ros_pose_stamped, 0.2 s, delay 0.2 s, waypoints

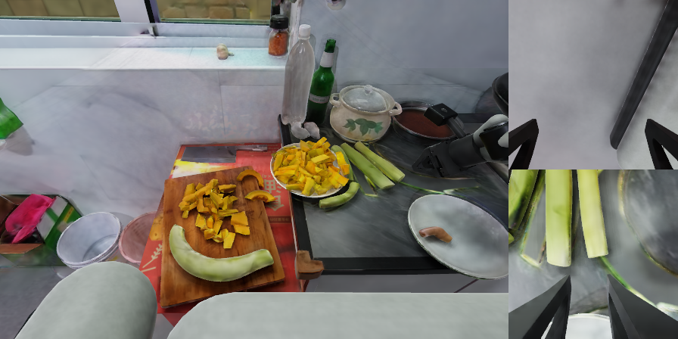R 481 -330 97, 49 21 -85, 40 -92 0, 29. L 61 380 -385, 0 0 -100, 25 -97 0, 89. Base. Camera 64 61 508, 70 0 -71, 0 -100 0
right_pose: {position: {x: 0.4809, y: -0.3295, z: 0.0968}, orientation: {x: -0.940, y: -0.198, z: -0.271, w: 0.057}}
right_gripper: {position: 0.0289}
left_pose: {position: {x: 0.0613, y: 0.3799, z: -0.3852}, orientation: {x: -0.992, y: -0.129, z: 0.000, w: 0.001}}
left_gripper: {position: 0.0890}
base: {forward: 0.0000, left: 0.0000, turn_left: 0.000}

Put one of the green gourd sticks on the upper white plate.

right_pose: {position: {x: 0.5304, y: -0.3160, z: 0.0927}, orientation: {x: -0.938, y: -0.200, z: -0.275, w: 0.060}}
right_gripper: {position: 0.0380}
left_pose: {position: {x: 0.0612, y: 0.3796, z: -0.3852}, orientation: {x: -0.991, y: -0.131, z: -0.002, w: -0.003}}
base: {forward: 0.0000, left: 0.0000, turn_left: 0.001}
